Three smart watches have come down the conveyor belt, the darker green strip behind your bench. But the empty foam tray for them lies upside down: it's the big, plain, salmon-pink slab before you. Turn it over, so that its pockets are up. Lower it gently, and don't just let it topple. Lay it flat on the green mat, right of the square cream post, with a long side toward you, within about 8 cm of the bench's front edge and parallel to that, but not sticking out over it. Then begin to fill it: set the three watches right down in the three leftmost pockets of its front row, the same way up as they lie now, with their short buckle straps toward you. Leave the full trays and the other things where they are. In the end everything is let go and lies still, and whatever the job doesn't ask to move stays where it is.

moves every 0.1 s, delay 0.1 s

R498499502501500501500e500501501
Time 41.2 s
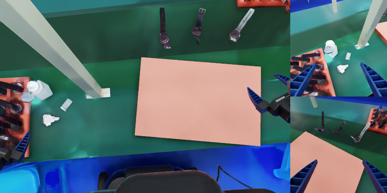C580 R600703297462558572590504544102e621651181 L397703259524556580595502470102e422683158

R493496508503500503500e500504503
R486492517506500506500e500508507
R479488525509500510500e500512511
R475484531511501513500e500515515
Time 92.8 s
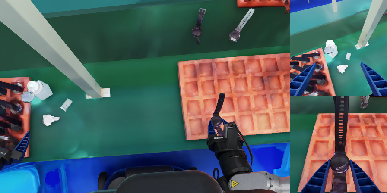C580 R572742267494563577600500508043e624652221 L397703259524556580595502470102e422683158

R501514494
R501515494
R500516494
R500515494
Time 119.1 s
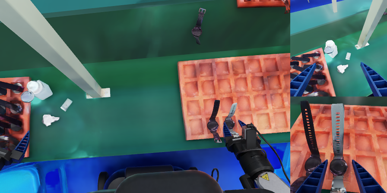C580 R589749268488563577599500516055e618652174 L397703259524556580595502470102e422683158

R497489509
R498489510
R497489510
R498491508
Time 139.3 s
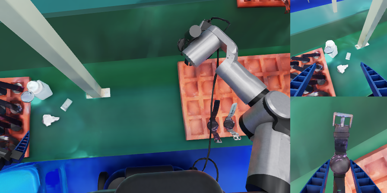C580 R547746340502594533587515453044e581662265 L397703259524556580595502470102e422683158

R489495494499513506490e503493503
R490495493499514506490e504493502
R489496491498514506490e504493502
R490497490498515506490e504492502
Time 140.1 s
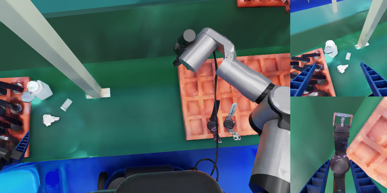C580 R540743331498597525551523417044e585655266 L397703259524556580595502470102e422683158

R494499482495518505490e505491501
R496500481495519505490e505490501
R497500480495520504490e505490501
R498502478494519504490e505491501
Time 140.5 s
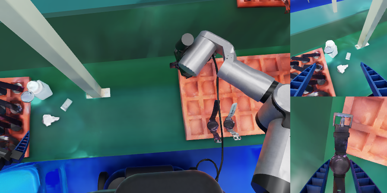C580 R538743323497598518522518404044e586652267 L397703259524556580595502470102e422683158

R498502477494520503490e505491501
R501502477493521502490e505491501
R501501475493521502490e505491500
R504501476493521501490e506490500
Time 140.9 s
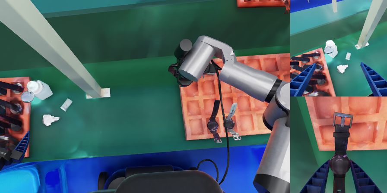C580 R538744313498600509489509401044e588648267 L397703259524556580595502470102e422683158

R504502474493521501490e505490500
R505502474493522500490e506490500
R506502473492521500490e505491499
R506501474493521499490e505491499
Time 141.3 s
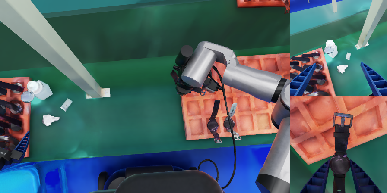C580 R540745301498600498458498409044e591645267 L397703259524556580595502470102e422683158

R507501474493521498490e505492499
R507501473493521498490e504492499
R508500474493521497490e505492499
R508500474493520497490e504492499
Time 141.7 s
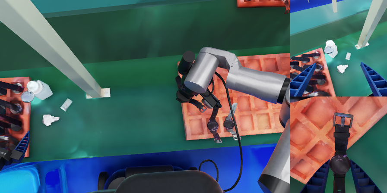C580 R543745290500599488430491429044e593641266 L397703259524556580595502470102e422683158

R508500475493519496490e504492499
R509499476494518496490e504493499
R508498477494518496490e504493498
R508499477494517496490e504494498
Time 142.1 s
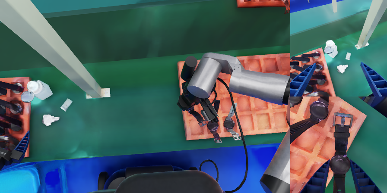C580 R547745280501598479413490452044e594639266 L397703259524556580595502470102e422683158

R507499479495516495490e503494499
R507498480495515495490e503495499
R506497482495513496490e503495499
R506498484496512496490e503495499
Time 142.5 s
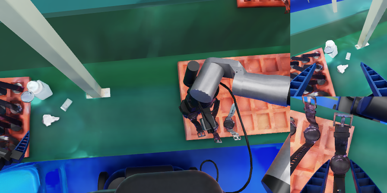C580 R550744272502596472404494474044e596637265 L397703259524556580595502470102e422683158

R505498486497511496490e503495499
R504498487497510497490e502496499
R504499489497508498490e502497499
R503499492498506498490e502498499
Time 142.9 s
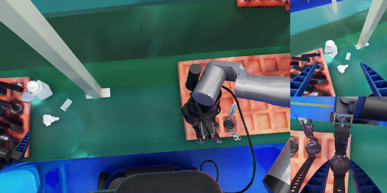C580 R552744267502595467401498488044e597635265 L397703259524556580595502470102e422683158

R502499494499505498490e501499500
R501499496499503499490e500499500
Re500499500
hold
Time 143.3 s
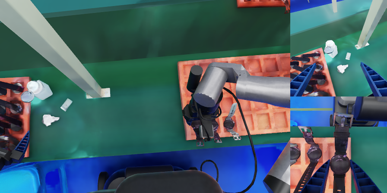C580 R552743265502594466400500492044e597635265 L397703259524556580595502470102e422683158

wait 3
R502506499
R503511497
R504514495
R504514494
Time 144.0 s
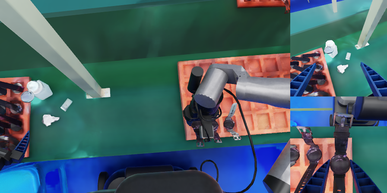C580 R553746264502594466400500493044e597636265 L397703259524556580595502470102e422683158

R504514495
R503513495
R502512497e502514497
R502513498e501515496
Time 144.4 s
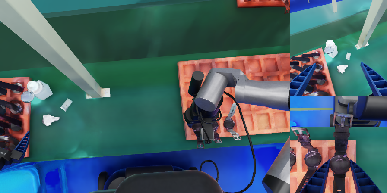C580 R555752263502594466400500493044e597639264 L397703259524556580595502470102e422683158

R499510499
R499508500
R499504501500499500514
R499502500500499500512
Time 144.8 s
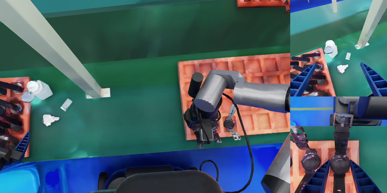C580 R555755263502594466400500493045e597643264 L397703259524556580595502470102e422683158

R499501500500500500510
R500501500500500500509
R500501500500500500509
R499495500500500500509
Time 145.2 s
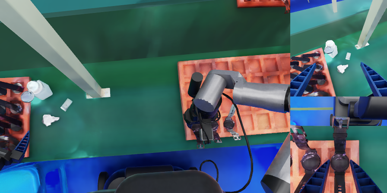C580 R555755263502594466400500493045e597642264 L397703259524556580595502470102e422683158

R499489500500500500509
R499485500500500500505
R498484501
R498484502
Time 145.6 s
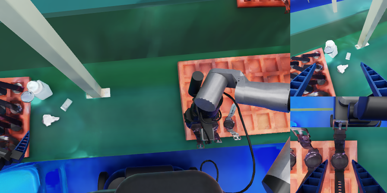C580 R555750263503594466400500493054e598640263 L397703259524556580595502470102e422683158

R498485502
R498485502
R498484501
R498488501
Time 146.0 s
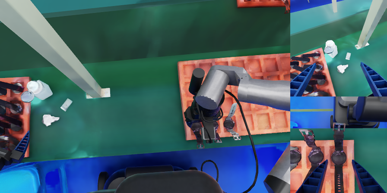C580 R554744264502594466400500493054e599636263 L397703259524556580595502470102e422683158

R498488501500499500526
R498486501500500500526
R498485502500500500514
R498485501
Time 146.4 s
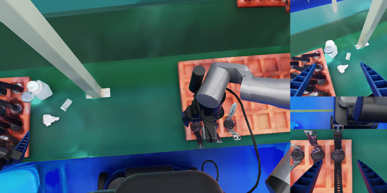C580 R554739264503594466400500493079e600633263 L397703259524556580595502470102e422683158

R498484501
R498484502
R498485502
R498487501
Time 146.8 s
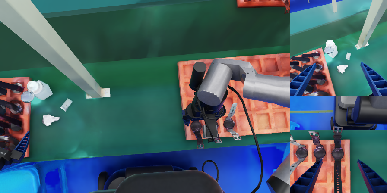C580 R553733265503594466400500493079e600631263 L397703259524556580595502470102e422683158

R499493500
R500498500
hold
hold
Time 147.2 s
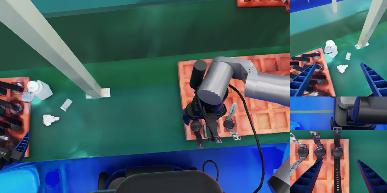C580 R553731265503594466400500493079e601629263 L397703259524556580595502470102e422683158

hold
hold
hold
hold
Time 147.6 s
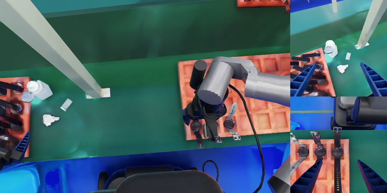C580 R553731265503594466400500493079e601629263 L397703259524556580595502470102e422683158

hold
hold
hold
hold
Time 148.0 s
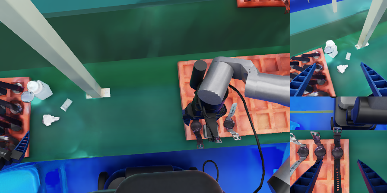C580 R553731265503594466400500492079e601629262 L397703259524556580595502470102e422683158

hold
hold
hold
hold
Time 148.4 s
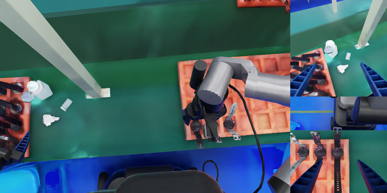C580 R553731265503594466400500492079e601629262 L397703259524556580595502470102e422683158

done
